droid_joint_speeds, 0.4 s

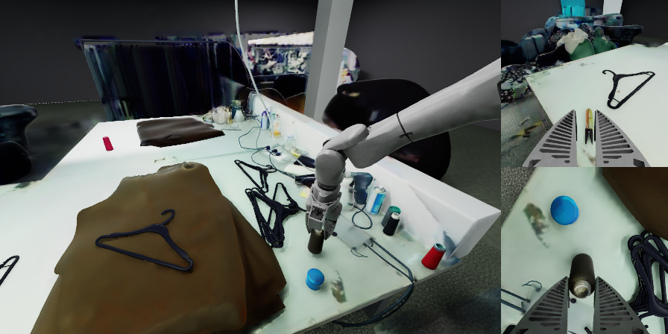R joints 46 -37 -144 -106 2 -5 50, 378 -217 96, 17 -11 -98, 53 85 0, 46. L joints 145 -7 -37 -135 -54 3 32, -92 686 95, 32 80 -50, 93 -37 0, 32. Base. Camera -120 23 649, 87 -1 -50, -1 -100 0

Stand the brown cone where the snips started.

[-0.01, 0.00, 0.01, 0.00, -0.01, -0.01, -0.01, 0.68, 0.00, 0.00, 0.00, 0.00, 0.00, 0.00, 0.00, 0.72, 0.000, 0.000, 0.000]
